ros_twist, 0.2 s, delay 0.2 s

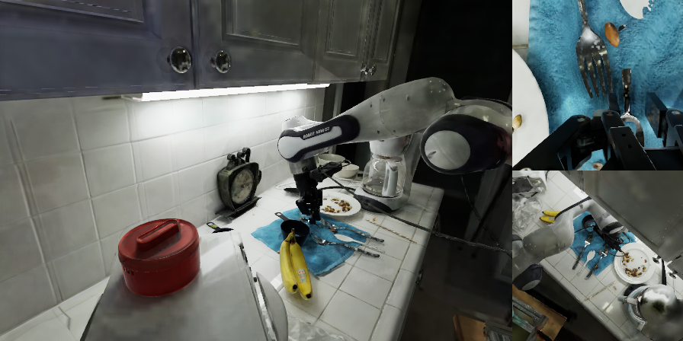R 575 -316 30, -33 8 -94, 26 97 -1, 25. Camera 395 525 506, 41 -85 -34, -90 -44 2

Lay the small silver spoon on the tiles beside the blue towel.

twist: {linear: {x: -0.002, y: 0.001, z: 0.001}, angular: {x: 0.00, y: 0.00, z: 0.00}}
gripper: {position: 0.025}
